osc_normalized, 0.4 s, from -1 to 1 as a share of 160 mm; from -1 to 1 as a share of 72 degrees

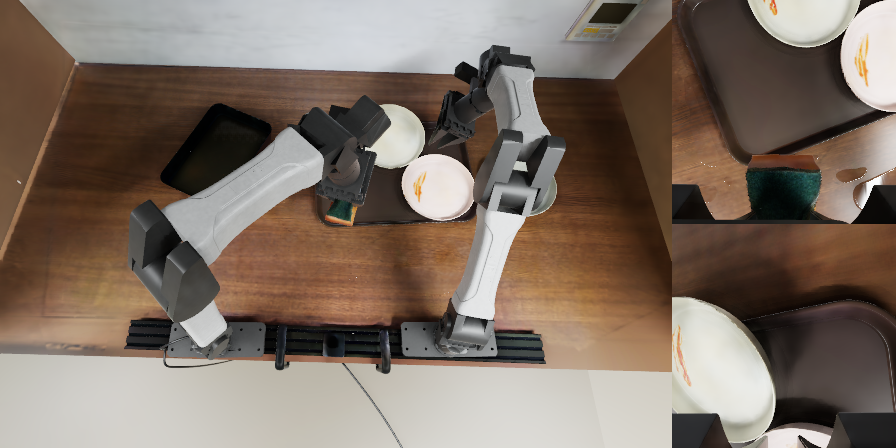R 466 -259 64, 17 37 -91, -16 -90 -39, 24. L 257 -22 173, 27 -17 -95, -31 -95 8, 40. Camera -31 1 808, 35 -1 -94, 0 -100 1

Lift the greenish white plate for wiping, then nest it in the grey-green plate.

[0.003, 0.008, -0.036, 0.001, 0.001, -0.002, 0.35, 0.000, 0.000, 0.000, 0.000, 0.000, 0.000, 0.04]
